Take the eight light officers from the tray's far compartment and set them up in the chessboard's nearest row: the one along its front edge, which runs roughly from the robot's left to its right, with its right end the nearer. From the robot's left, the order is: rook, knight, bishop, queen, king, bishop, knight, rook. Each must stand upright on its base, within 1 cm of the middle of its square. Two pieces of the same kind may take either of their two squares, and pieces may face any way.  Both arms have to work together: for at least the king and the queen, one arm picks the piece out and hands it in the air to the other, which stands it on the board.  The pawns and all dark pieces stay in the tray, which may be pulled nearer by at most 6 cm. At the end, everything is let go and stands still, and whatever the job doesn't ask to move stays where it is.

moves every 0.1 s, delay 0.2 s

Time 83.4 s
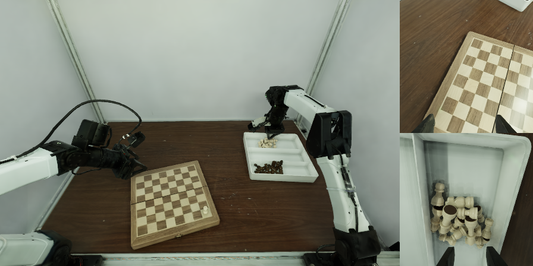C538 R580641424499598517499483598035 L448620362560566546562497422060

R501498501
R501498501
R501498500
hold
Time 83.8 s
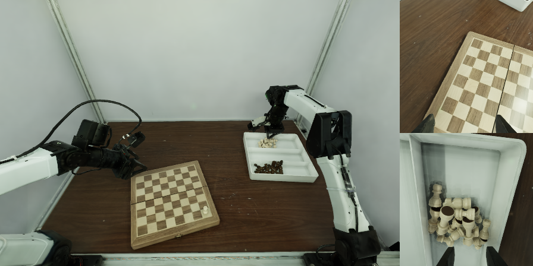C538 R580641425499598518499482598035 L448620362560566546562497422060

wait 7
R501499499500500501500
R501499499500499502500
R502499499500499505500
R502499498500498507500
R502497498500497508500
R500493499502497508500
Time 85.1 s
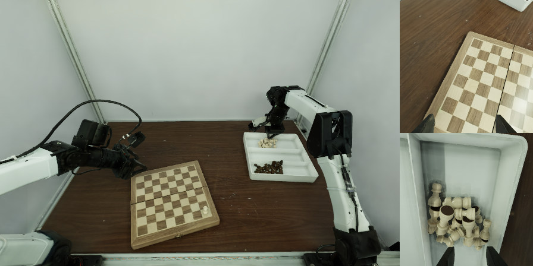C538 R581642425497598517499482598035 L448620362560566546562497422060

R497492501503497506500
R495494501503497505500
R494498503503498503500
R494504503502498502500
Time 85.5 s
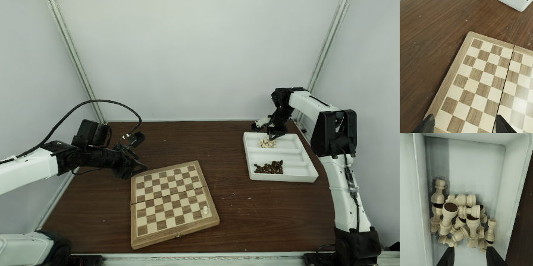C538 R583643424491598517499483599035 L448620362560566546562497422060

R495507503
R495508504
R494511504
R494513504
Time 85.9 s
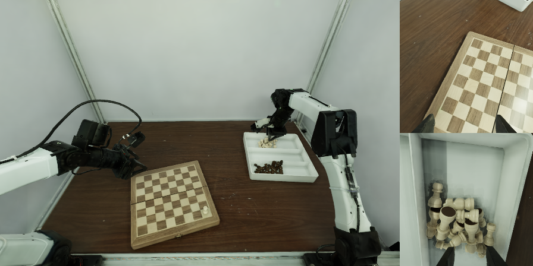C538 R582645425490598518499482598035 L448620362560566546562497422060

R494512502
R494513502
R495515501
R495516500
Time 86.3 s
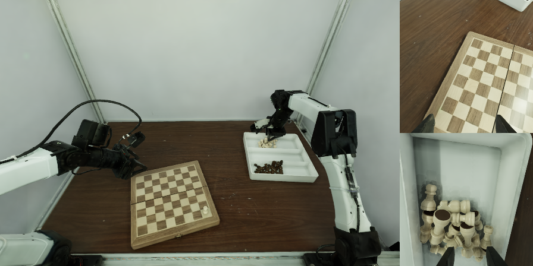C538 R582646426490597520499480598035 L448620362560566546562497422060

R495519500
R494520499
R494518500
R495519499497499501500
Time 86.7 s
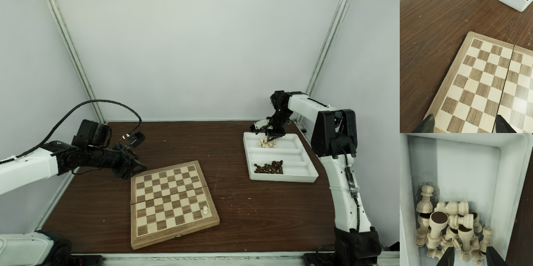C538 R582647427489597521499479598035 L448620362560566546562497422060

R496519498496500501500
R496519497496500501500
R496519497496499501500
R496519497496499500500
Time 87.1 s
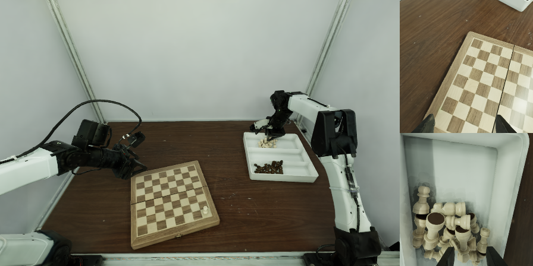C538 R582647428489597522499478598035 L448620362560566546562497422060

R496519497496499500500
R496518497496500500500
R497512498
R497504499
R498498500
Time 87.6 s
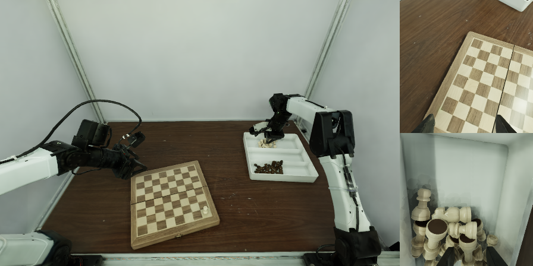C538 R582651427489598519499481598035 L448620362560566546562497422060

R498497500
R498497500
R499497500
R500497500
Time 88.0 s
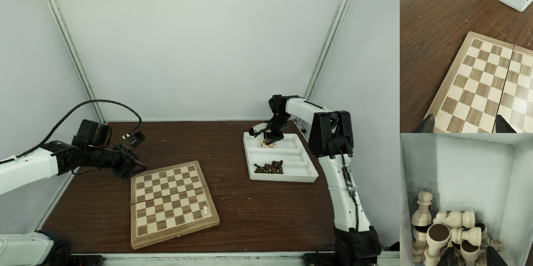C538 R581653427489598518499482598035 L448620362560566546562497422060

R500497501
R500497501
R500497500
R500497500
R501497501
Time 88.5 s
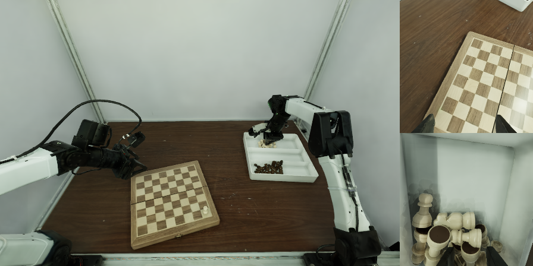C538 R581653427489598518499482598035 L448620362560566546562497422060

R501498500
R501497501
R500498500
R500498500
R500498500
R501498500
R501498500
R500498500501499500475
R500498500501499500475
R501498500501500500483
R501498500500500500493
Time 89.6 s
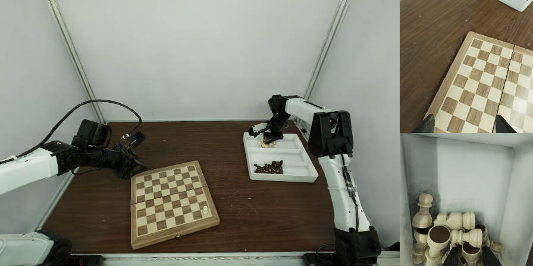C538 R581652427489598518499482598022 L448620362560566546562497422060

R501498500500500500493
R500498500500500500493
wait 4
R501496500
R500494500
R501488499
R501483499
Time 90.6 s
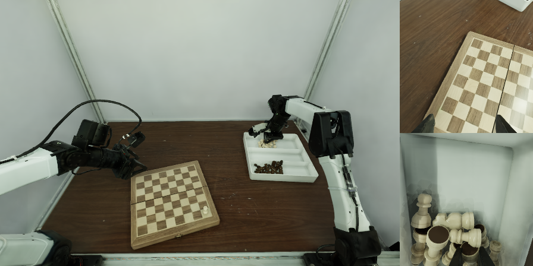C538 R581652427489598518499482598017 L448620362560566546562497422060

R503474498
R504468497
R505463495
R506460494
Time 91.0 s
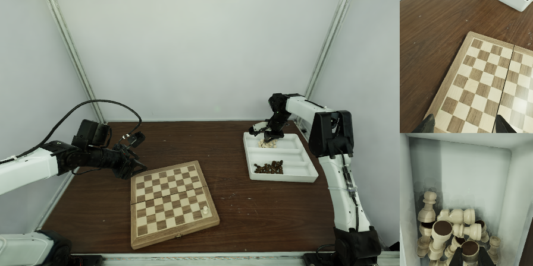C538 R581650426489598517499483599017 L448620362560566546562497422060

R506466494
R505475494
R504485496
R504492498
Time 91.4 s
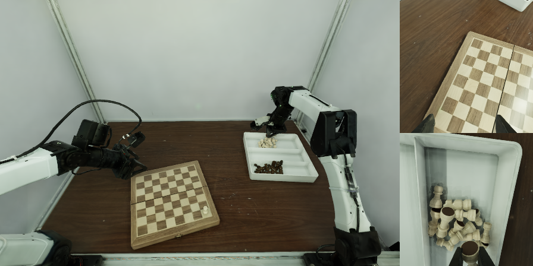C538 R581641425489598518499482598017 L448620362560566546562497422060

R504493500
R504493502
R504493502
R503494502
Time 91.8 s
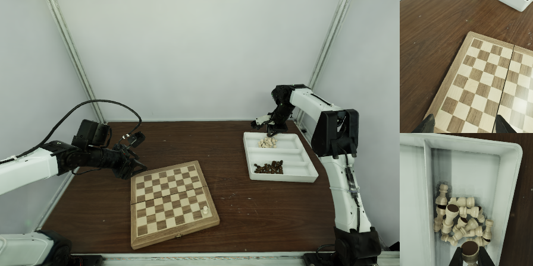C538 R581639423489598517499483599017 L448620362560566546562497422060

R502495502
R500496501
R499497501
R499498501
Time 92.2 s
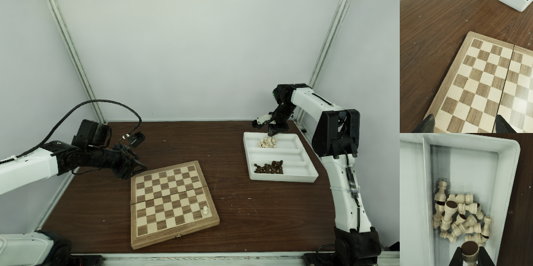C538 R582639424489598518499482598017 L448620362560566546562497422060

hold
hold
hold
hold
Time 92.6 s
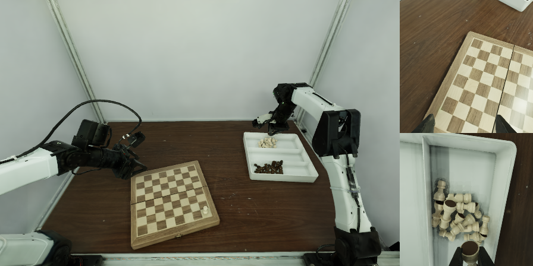C538 R582638424489598518498481598017 L448620362560566546562497422060

hold
R497495496499502501490 L504498499501498500474
R494490492498505502490 L508497498502497500474
R487483483495511505490 L516494496504494499483
R481477476493517508490 L523491494506492498500
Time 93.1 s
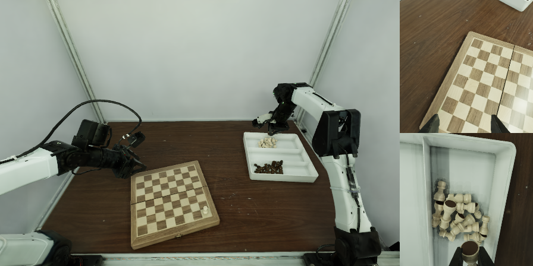C538 R582637424489598518499482598017 L449621361560566546562498422043

R476479470491522510490 L528494493507488497500
R470486465489524511490 L529498495508485497500
R468498460485525511490 L528503497508482497500
R469506460483527510490 L527504500509481496500
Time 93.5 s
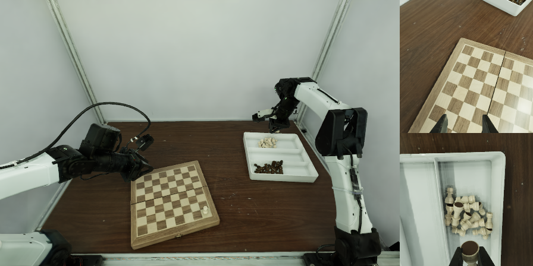C538 R579629419485597517513485598017 L458620357559564549563501422034

R471510462482528509490 L527503503509480496500
R472509462482528509490 L527503504510479495500
R471506463482528508490 L528499503510479495500
R471504464483528508490 L528496502511479494500
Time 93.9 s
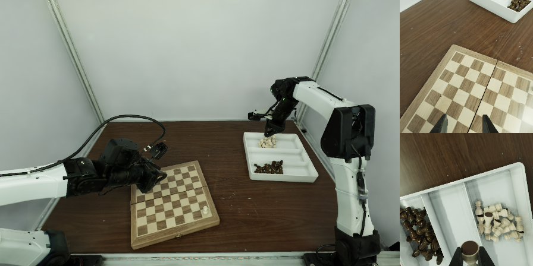C538 R571627408479597509536499593017 L469622352555560558569506428034

R471504464482528507490 L528493502511478493500
R471506462481528506490 L530487504512478492500
R472506463480528505490 L533481504513479491500
R472506462479528504490 L534479504513479490500
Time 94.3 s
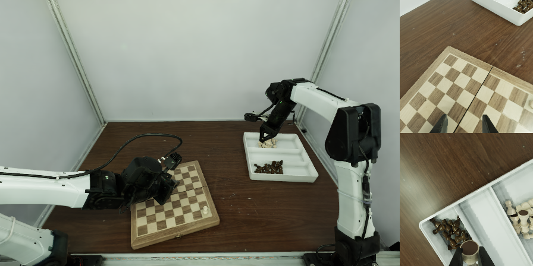C538 R563626398473596502556514582017 L479627348547557567576512437034

R472506462479528503490 L533482502513480491500
R473506461478528502490 L532484500512480491500
R474506461477528500490 L530486499512480492500
R474506461477528500490 L529486498512480492500
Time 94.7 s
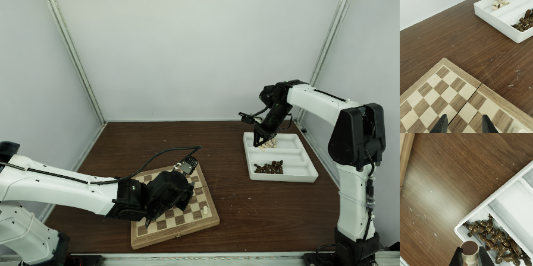C538 R555625389468595495573528563017 L492626346540548578584515448034

R475506461476528498490 L528487497512481493500
R476507459476527498490 L526490495512481495500
R476505460476527497490 L525493494511481496500
R477506459476527496490 L524494493511481497500
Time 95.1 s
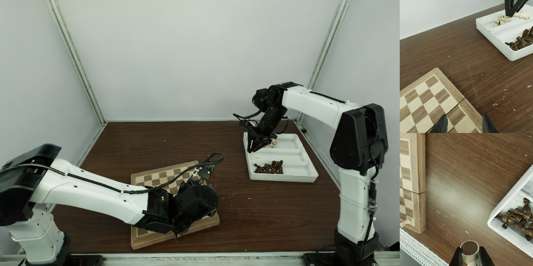C538 R547624380465593487584537539017 L505624343533538586591513460034

R477506460476527494490 L523495493511482498500
R477507460475526493490 L521496492512482500500
R478511462476525493490 L518496493512483501500
R481514465477523493490 L513497493511484502500
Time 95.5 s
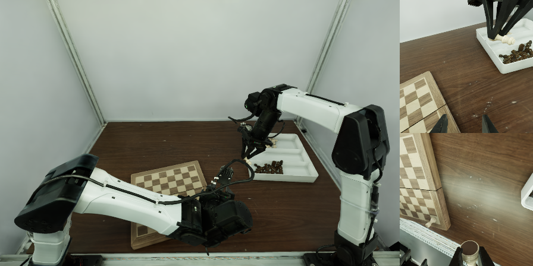C538 R540622370462590479591541513017 L518624340523531592596510472034

R486515470480520493490 L506497494511486503500
R488515477484517493490 L501496498510488504500
R490514481487514494490 L497496501510490504500
R491514484489512495490 L496495504509492505500
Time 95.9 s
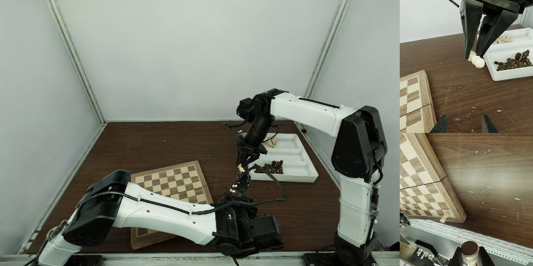C538 R534624361462588471592536488017 L528625337513525596598508484034

R493514486491509496490 L495495504509493505500
R495512489493507497490 L495494506508495505500
R497512492494505497490 L493494508507496504500
R497511493495504497490 L492495510507497504500
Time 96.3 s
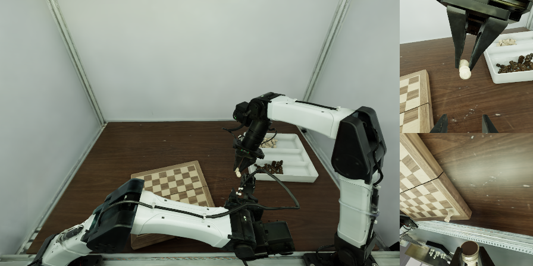C538 R532625357462587468592532477017 L531626337508523597599509490034

R498511493496502497490 L493494509507497504500
R498511493496501498490 L493494510507497504500
R499511494496501498490 L493490510507497503500
R500511494496501498490 L492491510507496504500
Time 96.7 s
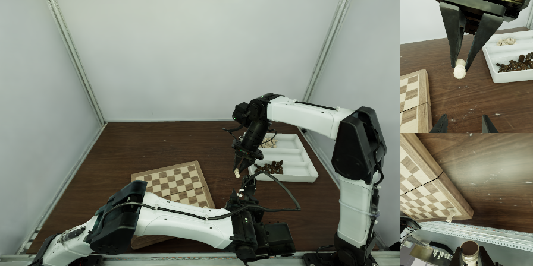C538 R531625357461586468591531473017 L531627338508522597599509490034

R500511494496501498490 L491491509506496504500
R500511494496501497490 L491489508506496504500
R500510495497501498490 L491489508506497504500
R499507497 L492490508506497503500
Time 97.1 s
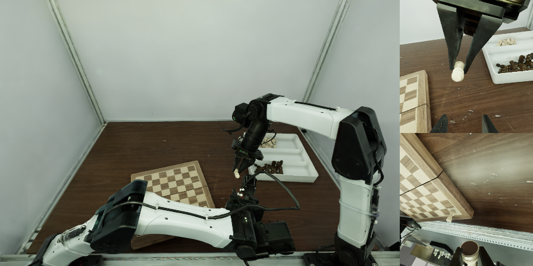C538 R531626356461586467591531473017 L531627338508522597599510490034

R500506498 L492491507506497503500
R500503500 L494493505504498502500
R500503500 L496495501503499502500
R500502500 L497498499
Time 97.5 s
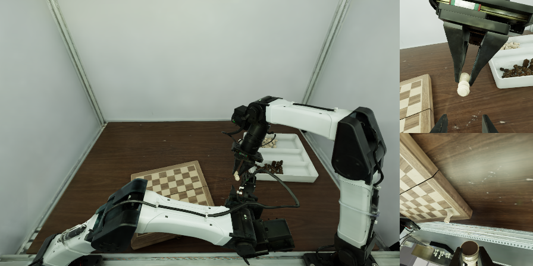C538 R531627355462586466591529472017 L530626340505518598599511493034

R500502500 L498498499
hold
L501497499
L502495499
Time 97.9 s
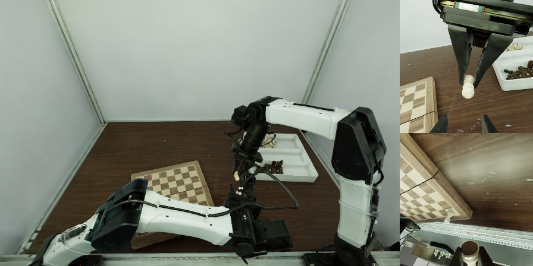C538 R531627355462586466591529472017 L529626340504516599599515494034

L502495499499500497500
L502495499499500497500
L502495499
L502495499
L502495499
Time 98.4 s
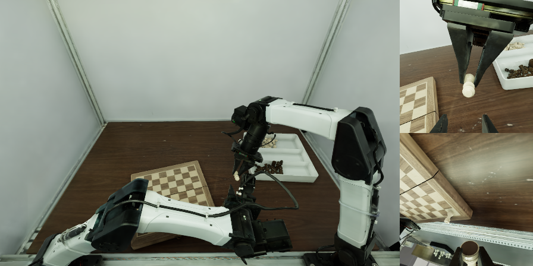C538 R531627355462586466591529472017 L529626340504516599599516494034

L501497499
hold
hold
hold
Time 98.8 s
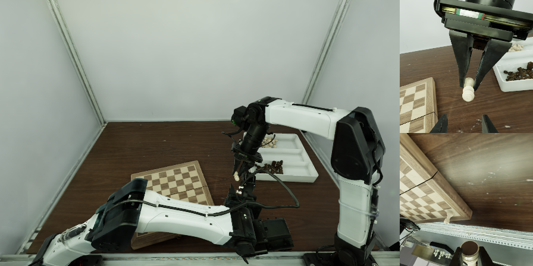C538 R531628355462586466591529471017 L529625341504516599599513494034

hold
L502499500
L502499501500502499500
L503497503501503499500
L504498504501504499500
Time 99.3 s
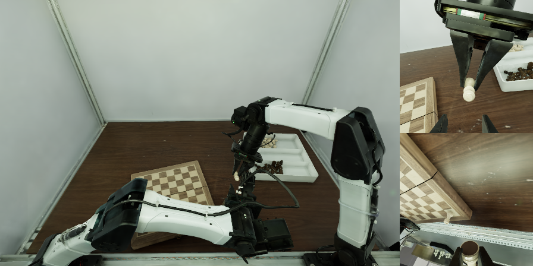C538 R531628355462586466591529471017 L529625341504516599599513494034

L506500506501503499500
L507504508
L505509512
L502513515500501503500
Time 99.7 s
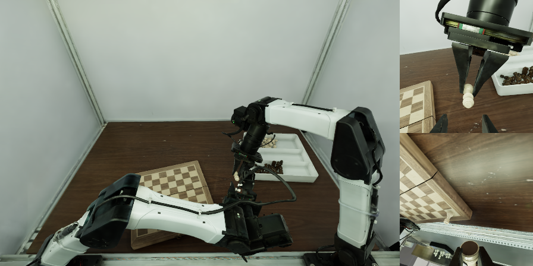C538 R531628355462586466591529471017 L530621341507515599599510491034

L501513518500501503500
L501511518
L502507514
L502506512
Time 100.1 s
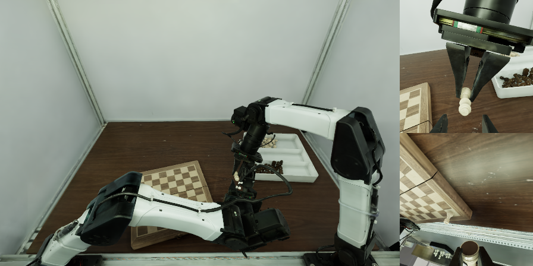C538 R531628355462586466591529471017 L530623344507514599599510491034

L502507511
L500508510
L500509511
L499510511
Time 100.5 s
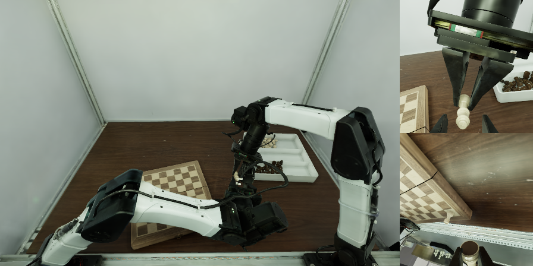C538 R531628355462586466591529471017 L531623347508514599599509491034

L500509509
L499510508499501503500
L499509506
L499510505499501503500
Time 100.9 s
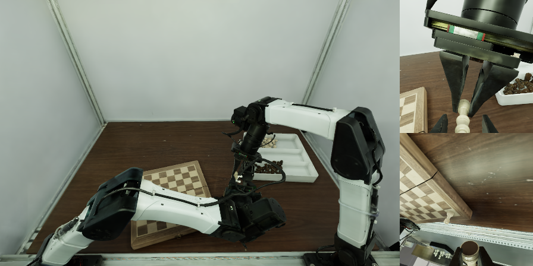C538 R531628355462586466591529471017 L531623349508514599599509491034

L499510504
L499509504
L498508504
L499506503
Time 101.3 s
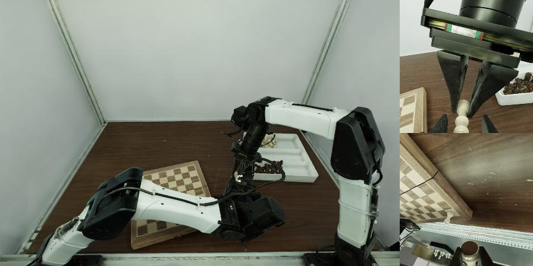C538 R531628356462586466591529471017 L531623349508514599599510490034

L500504501
hold
hold
hold
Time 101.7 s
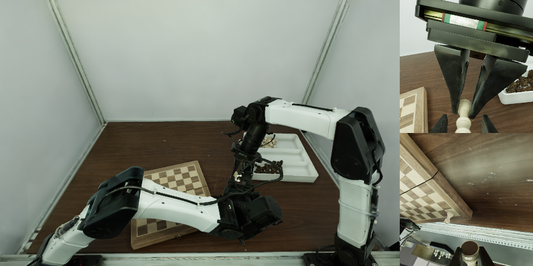C538 R531628356462586466591529471017 L531625350508515599599512490034

hold
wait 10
L500501499500500500473
L500501499500500500473
L500501499500500500484
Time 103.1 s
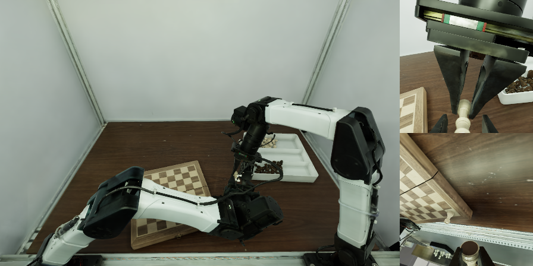C538 R531628356462586466591529471017 L531625350508515599599511490029

L501501500500500500495
L500501500500500500495
L501501500500500500495
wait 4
R499500500500500500514
R499499500500500500511
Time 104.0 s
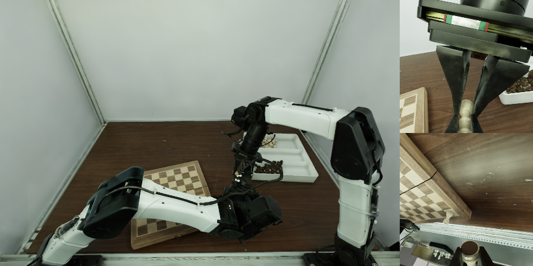C538 R531628355462586466591529471017 L531625350508515599599512490013

R502494502500499500509 L500499497
R506490505 L500498493
R513488512503497499500 L495492488497500500490
R519489517506493500500 L490486482494500500490
